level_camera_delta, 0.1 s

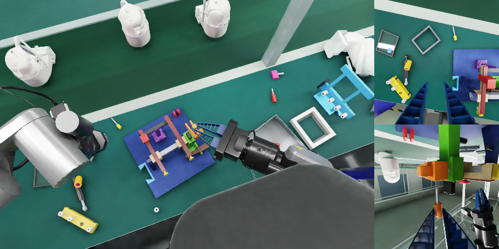R 28 693 235, -89 11 45, -45 4 -89, 12. L -254 665 158, -13 97 22, 85 0 53, 28. Camera 878, 0 94 33, 100 0 0

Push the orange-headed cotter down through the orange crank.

R504510500492504501488 L500500500500500500499
